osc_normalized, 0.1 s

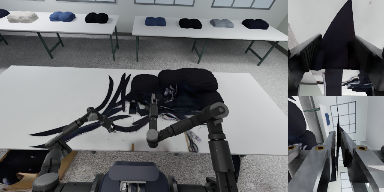R 556 -95 538, 100 -4 -2, 2 -15 99, 8. L 516 222 110, 3 -41 -91, 100 10 -1, 48. Camera -53 -17 1211, 67 -1 -74, 1 -100 3

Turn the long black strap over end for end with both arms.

[0.000, -0.001, -0.039, 0.008, 0.001, 0.000, 0.94, -0.006, 0.021, 0.006, 0.022, 0.005, -0.004, -0.16]
